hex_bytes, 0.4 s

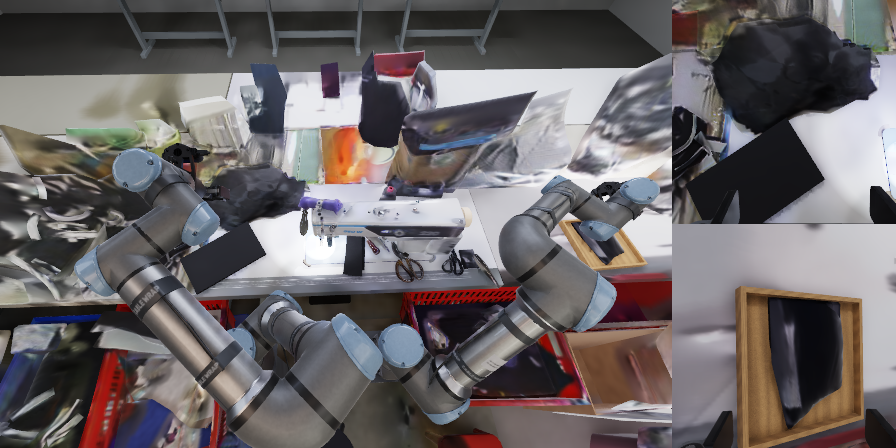R 991 873 552, 48 86 18, 86 -50 8, 88. L -351 652 488, -2 89 46, 100 -1 7, 87. Camera 1065, 1 85 53, 100 -1 0

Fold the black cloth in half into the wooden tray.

7E47F77C8800800800000800800800800800800017
